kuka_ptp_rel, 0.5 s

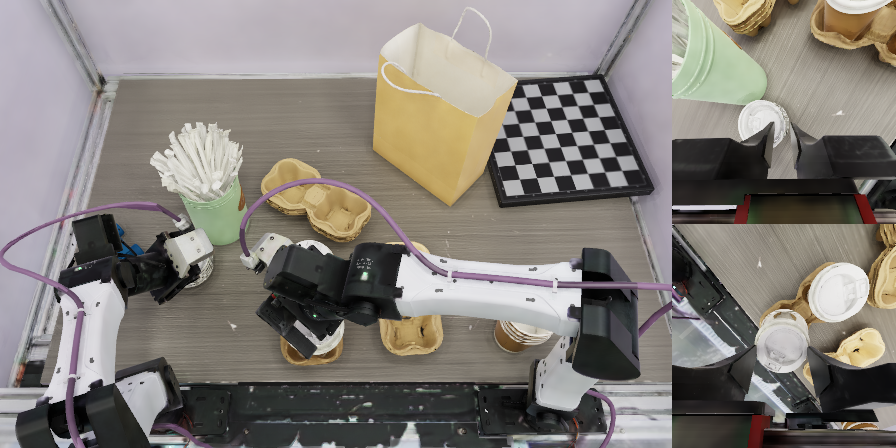R joints 76 96 81 -47 11 18, 112 65 148, 29 41 -87, 82 -57 0, 77. L joints 18 55 30 -38 45 73, 224 276 88, 52 -58 -63, -84 -49 -23, 25. Camera -176 23 951, 49 0 -87, 0 -100 -1

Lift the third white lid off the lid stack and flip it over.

R: PTP_REL {A1 -0.28, A2 -0.51, A3 -3.95, A4 5.80, A5 0.25, A6 -0.71}
R: GRIP(75.3)
L: PTP_REL {A1 -0.07, A2 0.54, A3 -2.65, A4 3.21, A5 -0.04, A6 -0.08}
L: GRIP(25.8)
